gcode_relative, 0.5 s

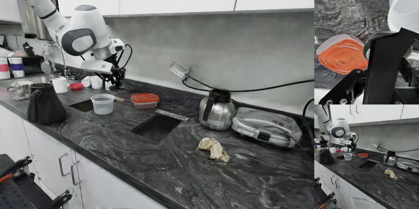R 598 68 157, 51 14 -85, -25 97 1, 37. Camera 46 -507 348, 80 48 -36, 53 -84 7

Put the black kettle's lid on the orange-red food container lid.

G91 G1 X63.5 Y-26.7 Z-20.6 A0.3 B-0.8 C2.0 S0.0
